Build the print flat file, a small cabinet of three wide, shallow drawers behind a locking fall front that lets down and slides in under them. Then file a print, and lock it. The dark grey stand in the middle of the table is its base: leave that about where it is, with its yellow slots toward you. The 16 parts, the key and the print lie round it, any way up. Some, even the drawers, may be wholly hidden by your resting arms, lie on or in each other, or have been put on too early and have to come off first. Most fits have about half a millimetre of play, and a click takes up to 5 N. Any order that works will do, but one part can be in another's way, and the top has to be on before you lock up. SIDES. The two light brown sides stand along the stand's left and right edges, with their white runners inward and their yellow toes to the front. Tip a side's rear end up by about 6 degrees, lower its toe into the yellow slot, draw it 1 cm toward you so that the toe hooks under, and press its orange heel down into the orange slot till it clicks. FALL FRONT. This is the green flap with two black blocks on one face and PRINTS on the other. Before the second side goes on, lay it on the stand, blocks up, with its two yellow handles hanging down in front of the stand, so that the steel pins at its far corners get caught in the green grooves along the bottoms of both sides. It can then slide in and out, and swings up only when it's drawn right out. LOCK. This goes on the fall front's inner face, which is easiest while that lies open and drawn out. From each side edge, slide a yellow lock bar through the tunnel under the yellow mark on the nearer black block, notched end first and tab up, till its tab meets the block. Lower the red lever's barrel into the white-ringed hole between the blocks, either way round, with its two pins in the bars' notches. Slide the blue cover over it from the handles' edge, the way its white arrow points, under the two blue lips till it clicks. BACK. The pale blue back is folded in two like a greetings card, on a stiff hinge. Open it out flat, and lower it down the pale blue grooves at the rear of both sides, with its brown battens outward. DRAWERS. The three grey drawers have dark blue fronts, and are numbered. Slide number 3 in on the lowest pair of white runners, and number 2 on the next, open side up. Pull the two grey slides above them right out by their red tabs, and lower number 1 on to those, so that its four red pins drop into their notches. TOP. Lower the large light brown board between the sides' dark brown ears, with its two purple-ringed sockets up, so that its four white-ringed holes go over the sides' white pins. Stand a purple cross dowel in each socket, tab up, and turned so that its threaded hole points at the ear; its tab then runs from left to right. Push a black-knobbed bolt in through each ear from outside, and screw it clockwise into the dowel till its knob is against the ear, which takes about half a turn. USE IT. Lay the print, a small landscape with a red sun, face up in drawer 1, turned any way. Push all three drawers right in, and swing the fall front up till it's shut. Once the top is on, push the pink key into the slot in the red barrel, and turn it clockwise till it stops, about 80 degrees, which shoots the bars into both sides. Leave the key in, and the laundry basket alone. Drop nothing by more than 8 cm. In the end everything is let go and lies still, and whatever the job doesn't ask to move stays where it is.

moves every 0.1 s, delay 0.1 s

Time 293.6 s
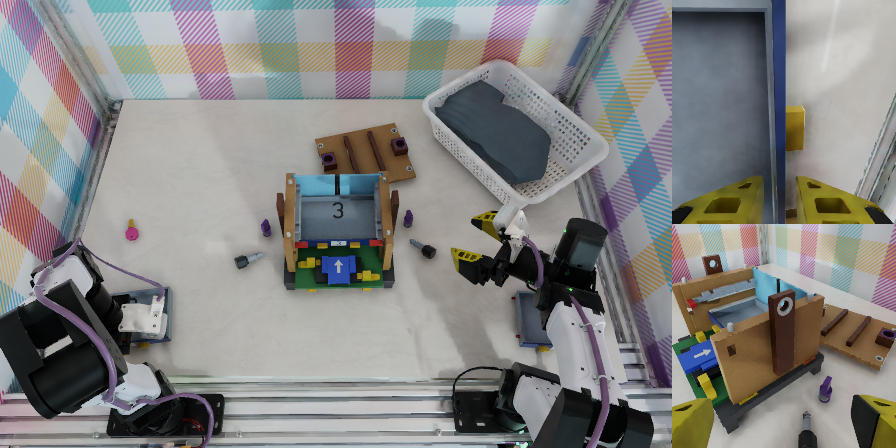C560 R552695358422521559560500580068 L398739322502599485514485402006

L501501500500500500495
L500501500500500500495
L500501500500499500495
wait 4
L500492500
L500484501
L504473501
L508463501
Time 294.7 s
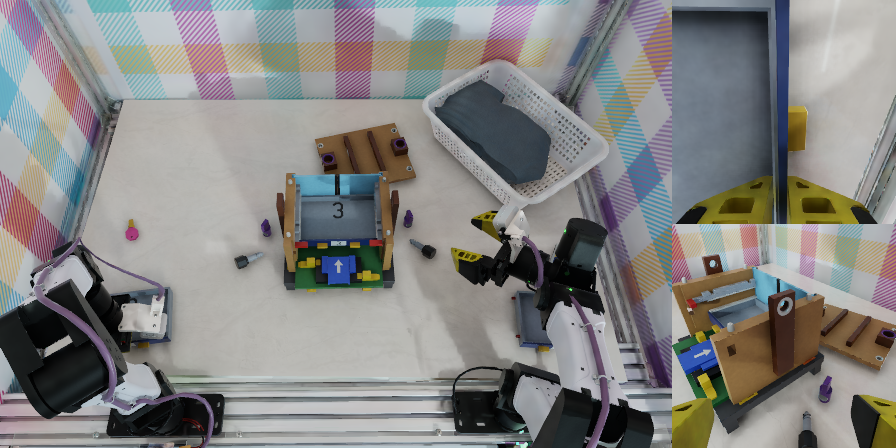C560 R552695358422521559560500580068 L397737322502599485514485402006

L528459500502500500495
L547460497501501499500
L564461493501501498500
L571461491500497497500
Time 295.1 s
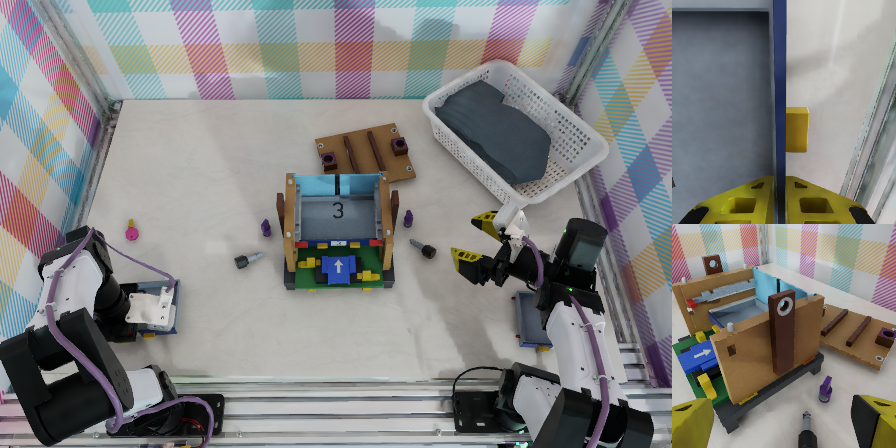C560 R552695358422521559560500580068 L408728325497599489507489401005

L573460491500494496496
L574458493501492496496
L573460492501490496496
L572462491501488496496
